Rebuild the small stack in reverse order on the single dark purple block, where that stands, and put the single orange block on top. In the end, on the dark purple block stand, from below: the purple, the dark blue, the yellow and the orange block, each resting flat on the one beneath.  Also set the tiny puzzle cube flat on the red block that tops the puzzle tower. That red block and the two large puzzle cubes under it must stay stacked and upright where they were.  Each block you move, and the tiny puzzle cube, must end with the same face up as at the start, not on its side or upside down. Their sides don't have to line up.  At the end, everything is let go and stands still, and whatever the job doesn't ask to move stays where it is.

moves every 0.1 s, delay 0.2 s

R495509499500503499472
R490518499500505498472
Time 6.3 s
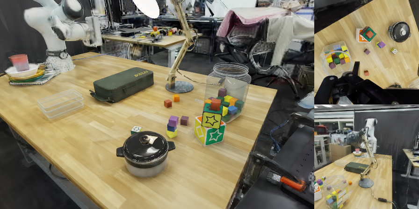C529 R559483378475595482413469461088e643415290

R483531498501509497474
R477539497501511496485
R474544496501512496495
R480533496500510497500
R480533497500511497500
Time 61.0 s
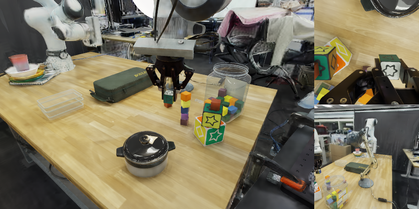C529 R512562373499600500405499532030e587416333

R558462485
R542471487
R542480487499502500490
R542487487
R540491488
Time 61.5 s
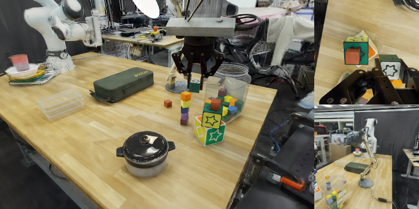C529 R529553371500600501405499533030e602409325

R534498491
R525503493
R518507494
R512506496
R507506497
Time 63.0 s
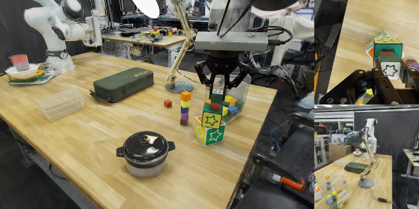C529 R542560367501600500406501533030e605408324

R500498501
R500498501
R500498500
R499498499
R499498499
R499498499
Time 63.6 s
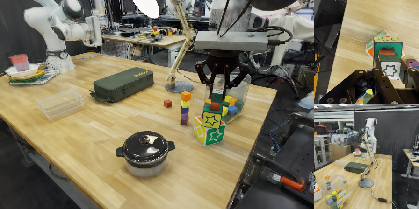C529 R542560368500600499406500534030e605408324

R499498499
R499498499
R499498499
R499499498
R500499498
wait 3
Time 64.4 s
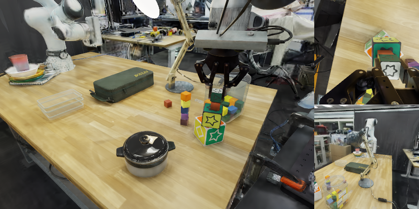C529 R542560368499600500406499534030e605408324

hold
R502500499499500500534
R502501499499500500534
R501500500500500500534
R501500500500500499526
R501487500500500499516
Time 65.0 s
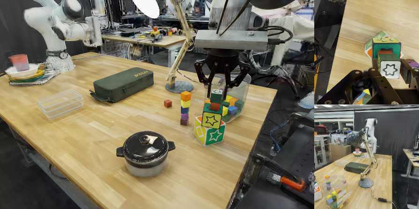C529 R542560367499600499406500534047e606408323

R501475500500500499506
R500453501
R498436503
R498446503
R498464503
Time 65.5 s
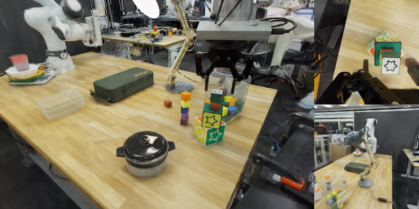C529 R543551367501600498406501534063e612407319

R500484502
R500497502
R501503502
R500504502
R500503503
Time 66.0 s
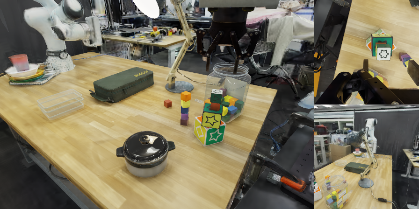C529 R542542367499600499406499534063e622407312

R499503503
R499502503
R498501504
R498500504
R497499504
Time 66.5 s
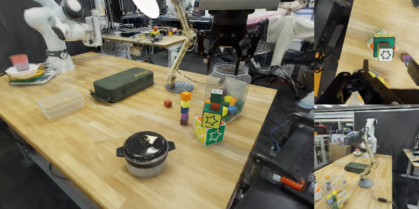C529 R543543367500600498406501534063e621407313

R497499504
R498499503
hold
hold
hold
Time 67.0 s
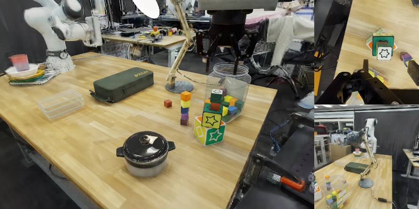C529 R542542368500600499406501534063e620407313

hold
hold
hold
hold
hold
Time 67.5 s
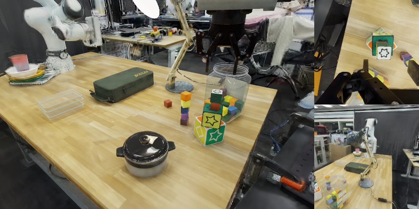C529 R542542368500600499406500534063e620407313

hold
hold
hold
hold
hold
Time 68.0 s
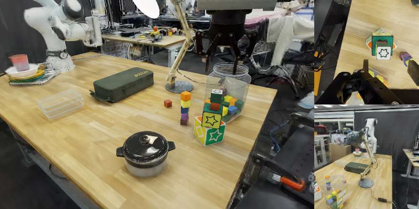C529 R542542368500600499406500534063e620407313

hold
hold
hold
hold
hold
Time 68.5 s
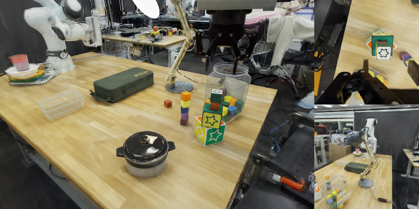C529 R542542368500600499406500534063e620407313

done
